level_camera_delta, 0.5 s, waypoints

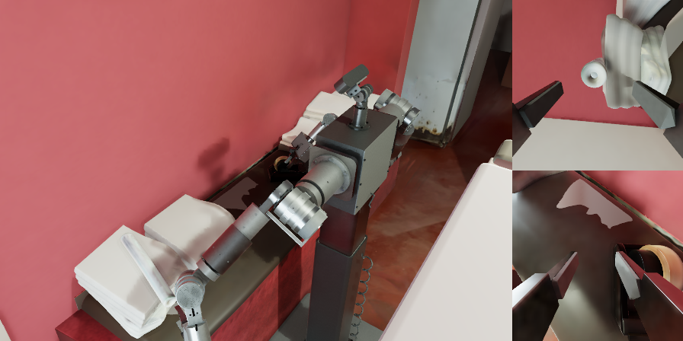R 160 1244 1881, -63 76 -13, -19 1 98, 40. L -247 1208 931, -55 -10 83, -5 100 8, 76. Camera 1400, 0 56 83, 100 0 0

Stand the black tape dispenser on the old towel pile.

R600475570500503501502 L500500500500500500499
